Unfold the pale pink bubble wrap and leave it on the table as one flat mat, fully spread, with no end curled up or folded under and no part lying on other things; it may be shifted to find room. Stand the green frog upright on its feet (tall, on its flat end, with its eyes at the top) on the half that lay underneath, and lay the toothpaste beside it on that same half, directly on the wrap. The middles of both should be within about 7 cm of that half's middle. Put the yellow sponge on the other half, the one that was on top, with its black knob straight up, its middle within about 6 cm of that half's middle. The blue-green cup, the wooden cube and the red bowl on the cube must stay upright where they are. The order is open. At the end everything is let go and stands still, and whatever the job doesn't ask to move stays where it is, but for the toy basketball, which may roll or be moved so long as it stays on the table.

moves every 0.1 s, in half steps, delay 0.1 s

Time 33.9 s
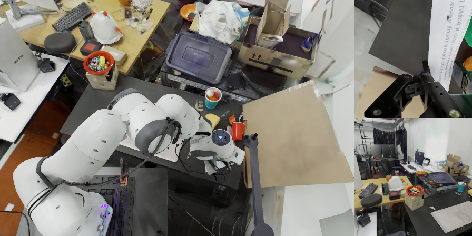C563 R564786333526597500475507597035e474641322

R507506502
R507504502
R507504502
R507504502
R507504502
R468476505
R428446507
R402432510500502500490
R386422513500506497490
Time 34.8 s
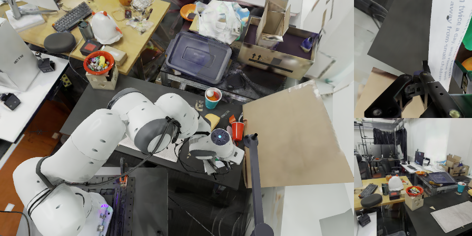C563 R561785334526597500474507596035e472639322

R380420511500508497490
R400434504502510496490
R401442499500514497490
R401446496502518496490
R395448498502520496490
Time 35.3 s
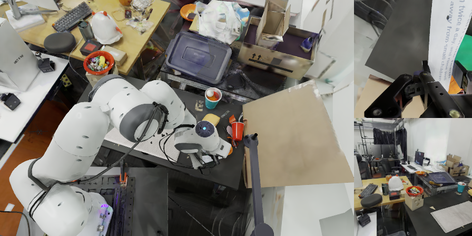C563 R545777338525597499475507597035e464627325

R414452496502516496490
R411452498502516496490
R409450497501518494490
R402448497501520494490
R417452496501518494490
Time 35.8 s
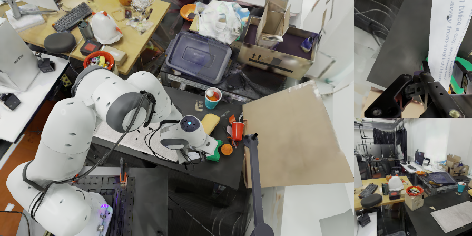C563 R530773341524597498481507598035e456620328

R413452498501518494490
R412452497501518494490
R406452499501520494490
R422456496501516494490
R418458500501516494490
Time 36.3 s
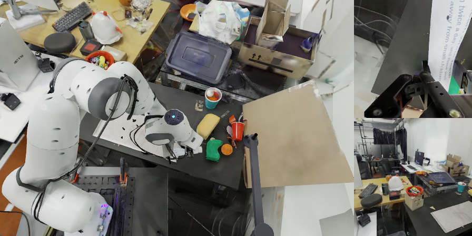C563 R515770344524597496488507599035e444615332

R414460503501518494490
R407460503502520493490
R420464503502518496490
R417468506502518496490
R415470507503518497490
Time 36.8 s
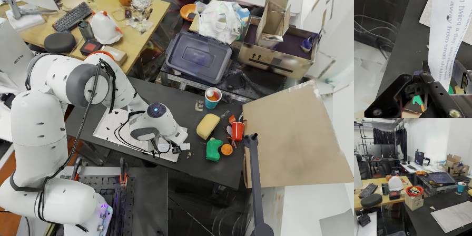C563 R501767347525596493494509599035e430612335

R408472511503520497490
R421474508504516499490
R420476509504516499490
R416478511504518499490
R412480515504520499490
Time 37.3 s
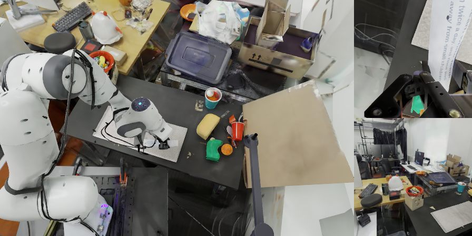C563 R486766352526596491500509600035e415612337

R428480513504518499490
R425484515503518497490
R425488515503518497490
R420490519503520497490
R438492512502516496490
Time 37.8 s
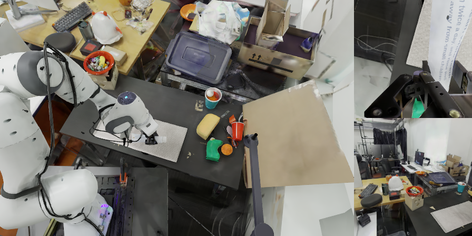C563 R471766357524597490507508599035e401611336

R436496513502516496490
R436498516502516496490
R430500521502518496490
R444498520502516496490
R442500527503516495490
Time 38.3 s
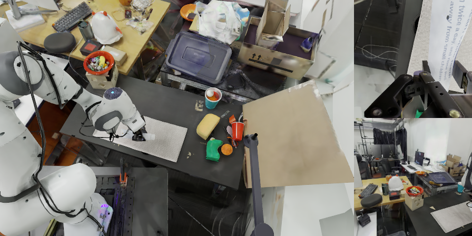C563 R456767362523597488513509599035e388612334

R440502531503516495490
R431504536502516496490
R446502531502514496490
R444502533502514496490
R441504532502514496490
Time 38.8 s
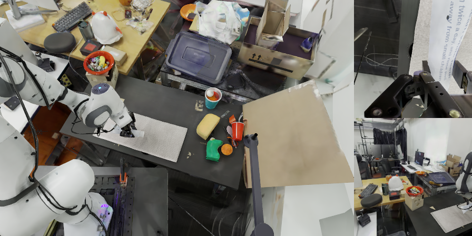C563 R442769367522597487519508598034e377615331

R434506536502516496490
R447504530502514496490
R446514531503512495490
R446524531502512493490
R440534534501514494490
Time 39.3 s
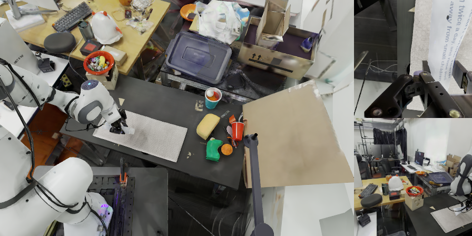C563 R429771373522597486524508597034e370619329

R452532529502512496490
R461548524502510496490
R471564518502510496490
R474576516503510497490
R481566515503510497490
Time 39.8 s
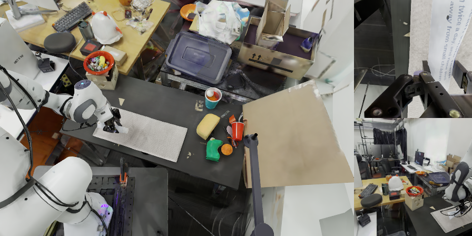C563 R420779377523596485527509596034e364626329

R489562514504508499490
R495554517506508498490
R495548517507508499490
R497542515507508499490
R499530514510508500490
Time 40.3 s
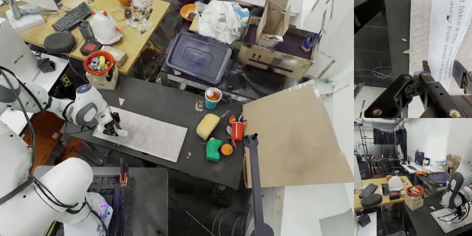C563 R417790377523596482528511595034e363635333

R500524513510508500490
R500520513510508500490
R500518513509506498490
R500518513509506498490
R499518511509506498490
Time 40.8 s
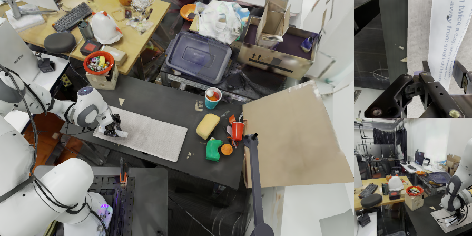C563 R417795378523596482528511595034e364639335

R500520510509508498490
R500514510509508498490
R503508510509508498490
R503504510510508500490
R503500510510508500490
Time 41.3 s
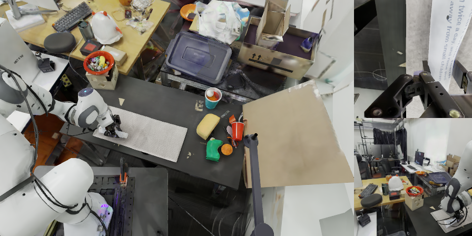C563 R416797378523596482528511595034e363641336

R503500510510506500527
R502500506507506499527
R501498502504504499527
R500498500503502500521
R497498497500500500512
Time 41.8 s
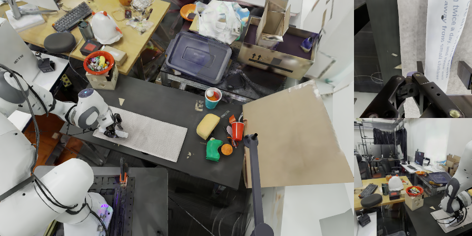C563 R417798380523596485531507595054e364642336

R499498496
R499498496
R499496496
R499496496
R499496496
R499496496
R499496496
R499496496
R497496497
R497496497
R497496500
hold
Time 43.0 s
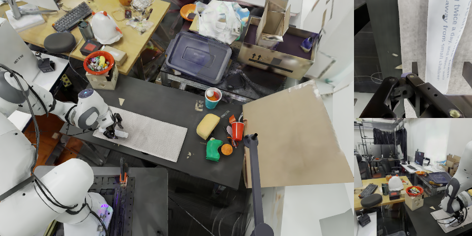C563 R417798379523596486531507595062e364641336

hold
hold
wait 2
R494462505500500500507
R488424510500500500507
R517402517500490503506
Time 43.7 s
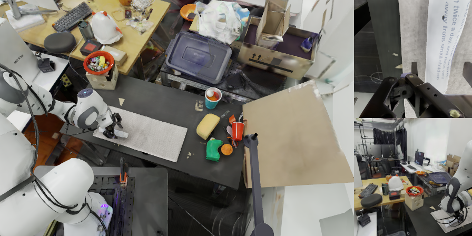C563 R416796380523596486531507595066e364640336

R546394519502482506500
R574420512502476509500
R593446507500474510500
R603466509502472509500
R580482512502478506500
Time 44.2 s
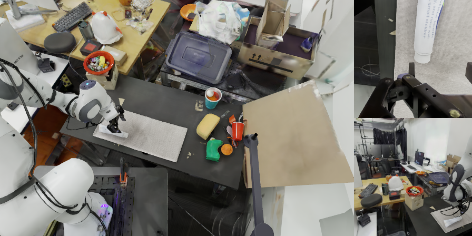C563 R426782382522597489519507598069e370628335

R572488516505478506500
R570490520505474506500
R577488522508470506500
R564490518507476505500
R569488518507478505500
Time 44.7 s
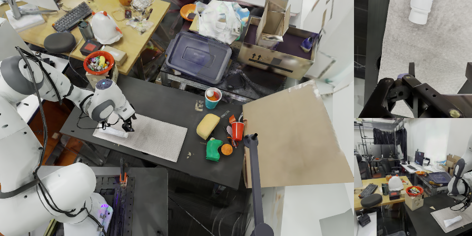C563 R442779383520598492505507600069e383625340

R575486522507476505500
R581484524507472505500
R567488522507478505500
R573490526507478505508
R578490529507476502508
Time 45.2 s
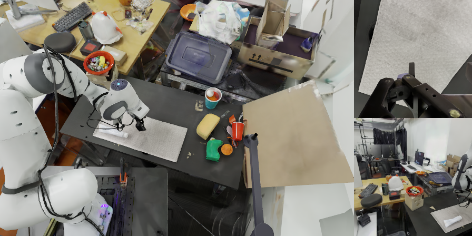C563 R456777384517598496491506599070e398621343

R588492532508472501507
R571496527507478499500
R576498526507478499500
R580498528509478498500
R589498530510474497500
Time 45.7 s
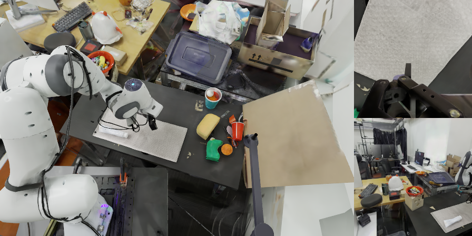C563 R470775386516599500477503597077e411620343

R574500527507480496500
R580500525507480496500
R584500527508478494500
R591502529509476492500
R574504525508480494500
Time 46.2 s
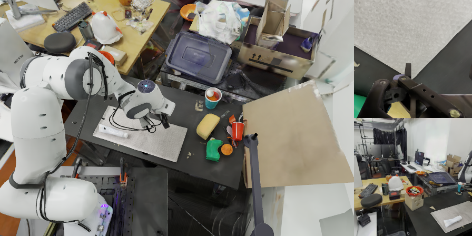C563 R485773388518598506465500594077e424620342

R580508522509480492500
R586510523508480491500
R596510525510478490500
R580514522508482491500
R585520521510482490508
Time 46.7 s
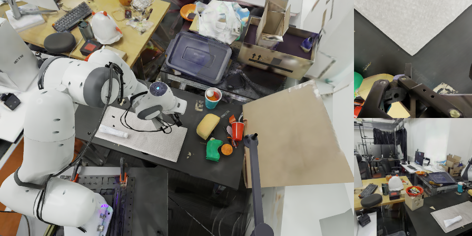C563 R499771390520597513453498588077e436621339

R590524522510480487508
R599528523510478484507
R580530519508484488500
R586532520510484487500
R590532522510482484500
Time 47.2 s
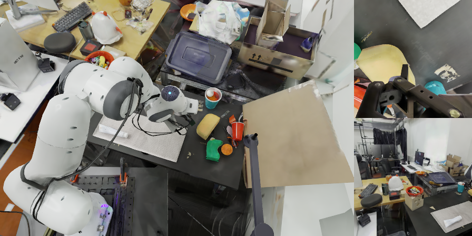C563 R514770392524595521443497582085e449623334

R598530526512480483500
R583532520510486487500
R586534517510486487500
R592534521511484486500
R594532524513482484500
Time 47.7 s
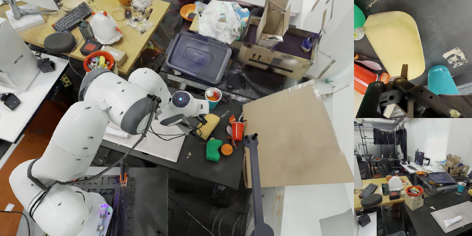C563 R528770394528592529433497574085e461628329

R582534518510486487500
R577534515511490488500
R566534518510490490500
R558534520510492490500
R552534517508492491500
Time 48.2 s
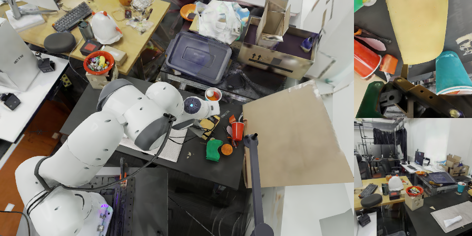C563 R541771396531588536426498567085e471634322

R545532515506494492500
R539532512506496492500
R534532511505498493500
R530532509506498495500
R529532507506498495500
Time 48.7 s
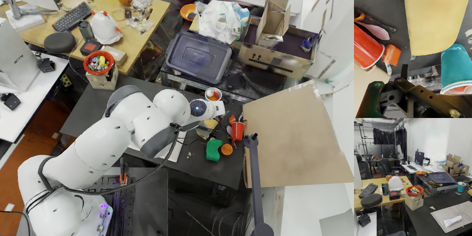C563 R548771397532586540423500564085e475639319

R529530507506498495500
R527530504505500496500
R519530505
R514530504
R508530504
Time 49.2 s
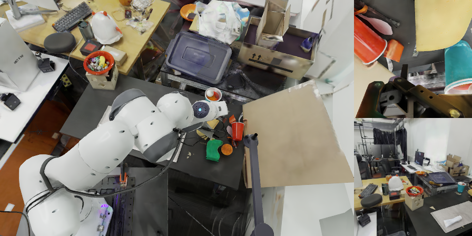C563 R551771398533585541422500562085e477641318

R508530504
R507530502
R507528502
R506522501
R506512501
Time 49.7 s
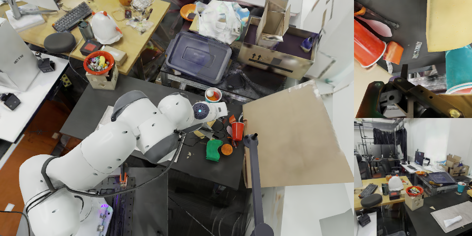C563 R551774398533585542422500563085e477643318

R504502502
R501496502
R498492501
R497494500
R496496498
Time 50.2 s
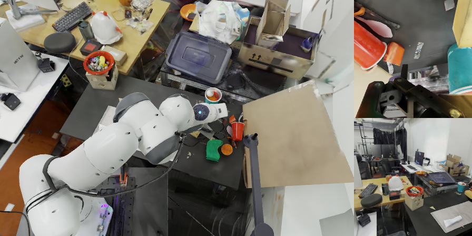C563 R552775399534584542422500563085e478646318

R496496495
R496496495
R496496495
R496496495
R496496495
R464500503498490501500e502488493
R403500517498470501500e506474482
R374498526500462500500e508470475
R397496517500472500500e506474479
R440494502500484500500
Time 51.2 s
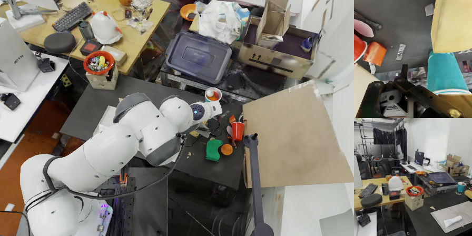C563 R541776402528584546415500553085e478644316

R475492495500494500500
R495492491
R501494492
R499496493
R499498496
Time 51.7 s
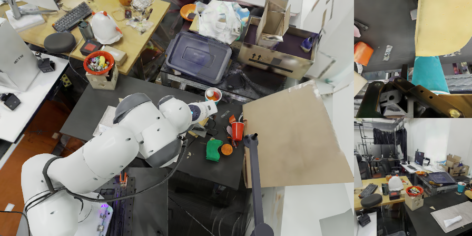C563 R536775402526584548412500548085e479642315

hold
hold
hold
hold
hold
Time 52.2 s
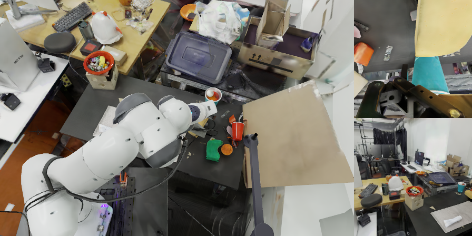C563 R536775402526584548412500548085e479642314

hold
R507506512
R513512523500502500500
R519518533500504500500
R524526542499506498500
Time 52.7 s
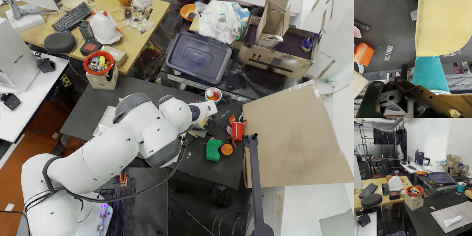C563 R536774402526584548413499549085e479642315

R526540541
R526552538
R521560529
R519566520
R517568512
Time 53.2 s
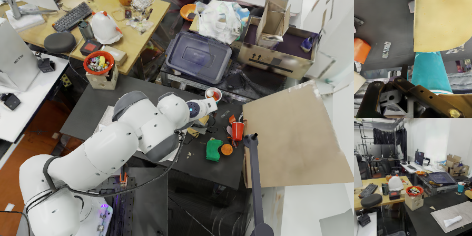C563 R538777407528583548414501550085e477647319

R516568510
R509562508
R502556509
R495548507
R491542505
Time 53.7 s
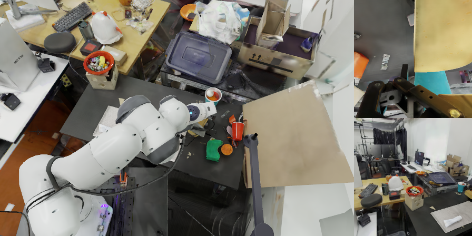C563 R538785407527584547414499551085e478653320

R489532493
R489526480
R485520469
R480518460
R480514460
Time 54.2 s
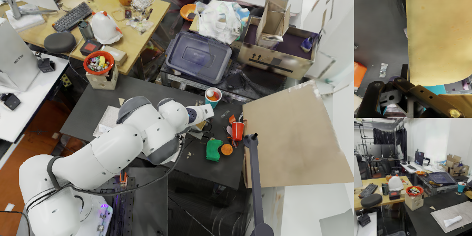C563 R535789404528584546415500552085e478655320

R480508462
R480502472
R482498478
R486496489
R489496496
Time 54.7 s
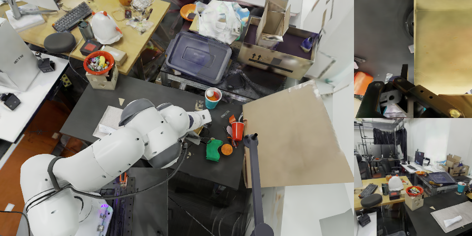C563 R533791398529584546415501553085e480654317

R493496501
R494498502
R497500500501498502460
R500500500501500502460
R500502500501502502460
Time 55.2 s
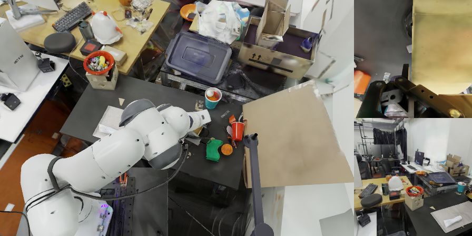C563 R532790398528584547414501551079e480653316

R500502500501502502460
R498504501500502503460
R498504501500502503460
R498504501498502501460
R498504501
